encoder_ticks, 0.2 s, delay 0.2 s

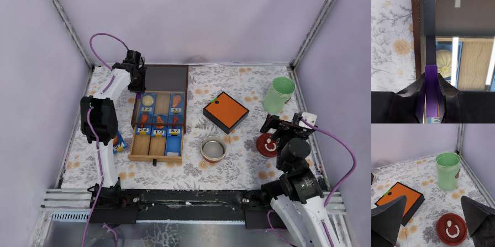R joints 17 18 32 -17 30 7, 226 -318 291, 98 -22 -3, -22 -97 -10, 87. L joints -8 122 104 -44 -2 -7, 492 243 108, 48 -1 -88, -2 -100 0, 16. Camera -174 -3 966, 49 3 -87, 1 -100 -2
2246,2252,2414,1858,2393,2131,87,1955,3439,3228,1550,2022,1973,16

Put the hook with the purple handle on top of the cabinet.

2246,2252,2414,1858,2393,2131,87,1954,3438,3233,1549,2018,1974,48
